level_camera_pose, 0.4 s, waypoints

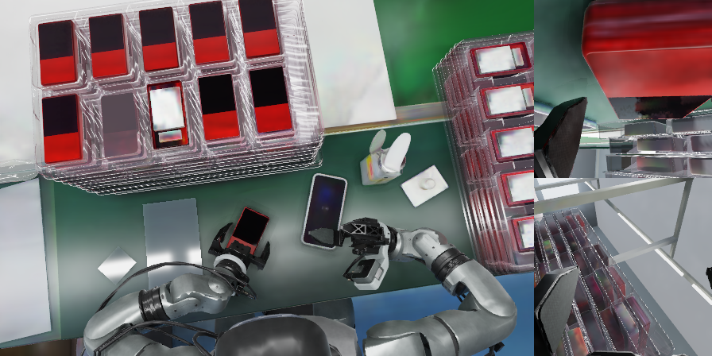R 105 672 26, -88 -46 10, 47 -88 9, 81. L -38 840 23, 28 76 58, -90 1 43, 79. Camera 864, 0 99 17, 100 0 0
R526668256412454510547412509081 L491710256528576558410501543079

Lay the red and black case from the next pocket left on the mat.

R526668256412454510547412509082 L487699260529581550413501549079
